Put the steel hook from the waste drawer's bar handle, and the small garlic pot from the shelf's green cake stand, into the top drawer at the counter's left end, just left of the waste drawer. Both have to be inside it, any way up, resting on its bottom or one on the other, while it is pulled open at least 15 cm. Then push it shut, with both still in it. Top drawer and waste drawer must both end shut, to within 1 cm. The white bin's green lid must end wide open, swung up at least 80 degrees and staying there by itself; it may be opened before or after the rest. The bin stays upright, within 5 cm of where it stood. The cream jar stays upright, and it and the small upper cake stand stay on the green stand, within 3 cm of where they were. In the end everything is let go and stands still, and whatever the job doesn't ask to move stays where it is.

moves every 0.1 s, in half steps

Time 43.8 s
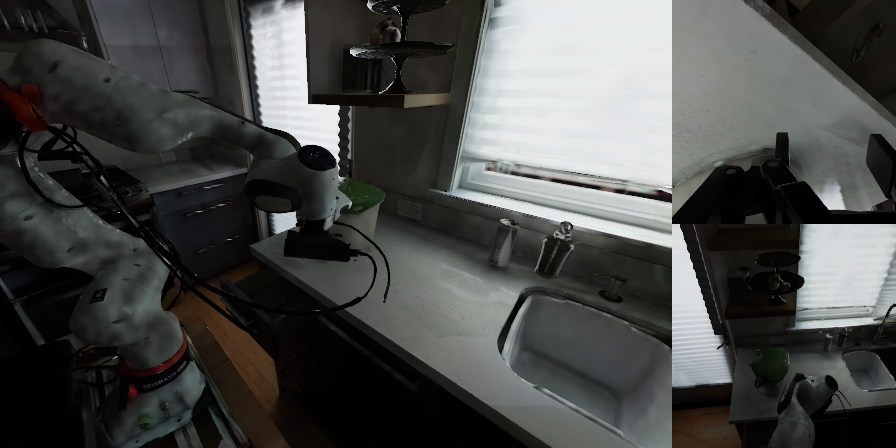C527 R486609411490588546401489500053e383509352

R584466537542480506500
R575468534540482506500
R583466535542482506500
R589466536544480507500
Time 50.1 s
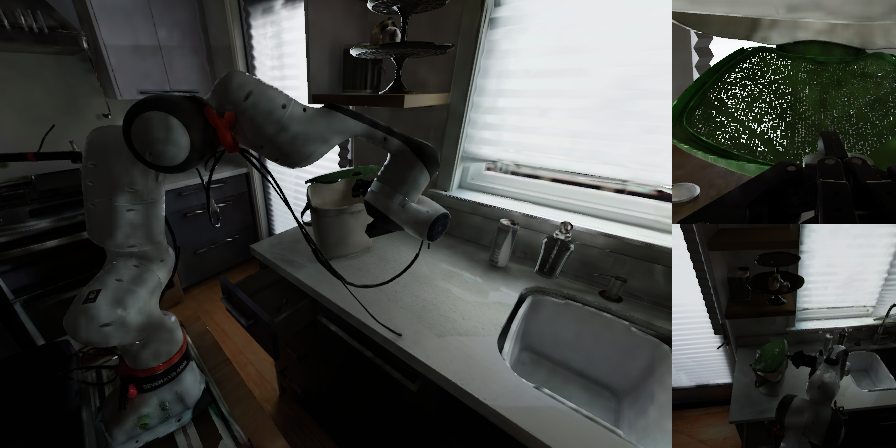C527 R516566455459501591409502459000e438518365

R461400548492508503500
R460404556492508503500
R454412568494508503500
R454418573494508503500
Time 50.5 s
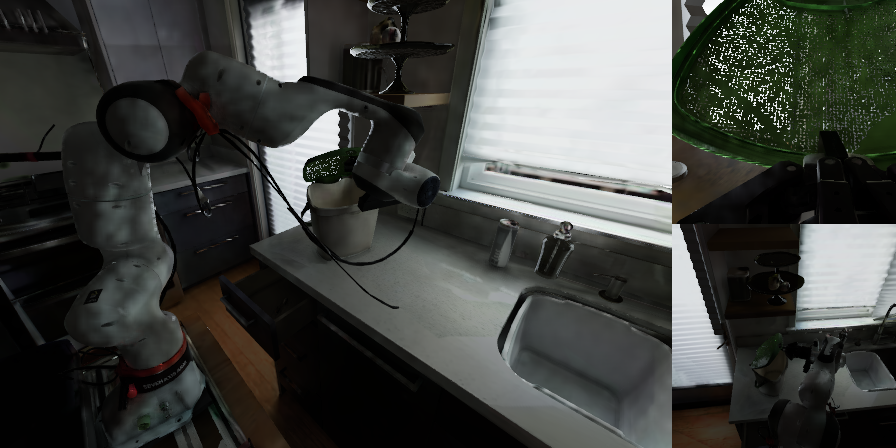C527 R511550463459501591409502459000e430514365

R453428577494508503500
R453438579494508503500
R455448578494508501500
R460458574494508501500
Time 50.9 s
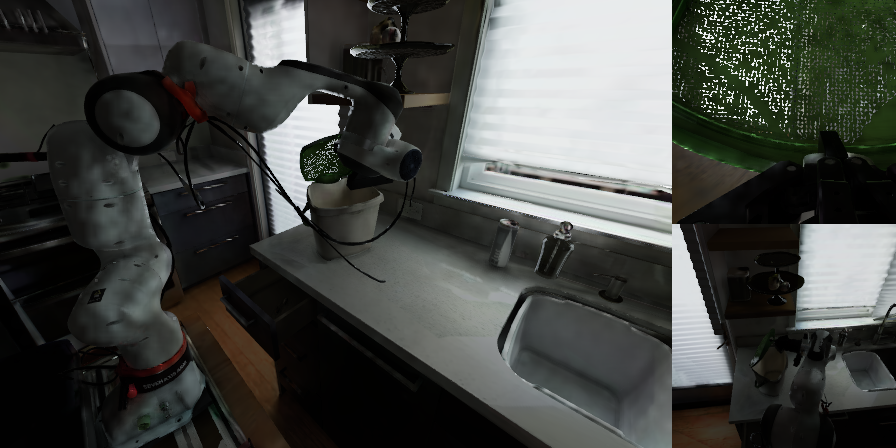C527 R504540475459501591409502459000e425512366

R472474553494508503500
R477482546494508503500
R482488538494508503500
R489492531494508501500
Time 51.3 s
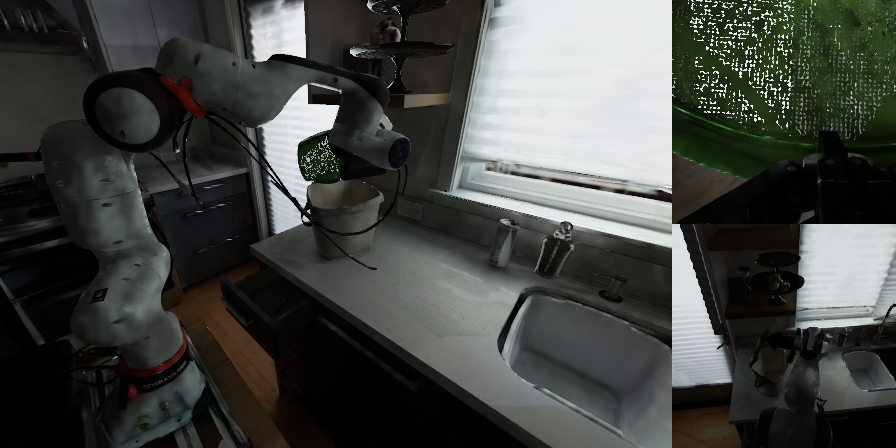C527 R500537482460501591409502459000e422511367

R487494531494506501500
R487494529494506501500
R489494529494508503500
R489496525496508504500
